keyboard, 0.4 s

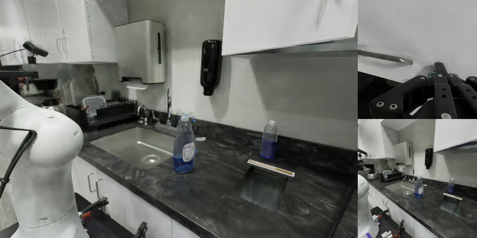R 233 -292 318, 67 44 60, 35 -90 27, 0. Camera 558, 0 27 96, 100 -1 0

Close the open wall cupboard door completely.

> d43 w16
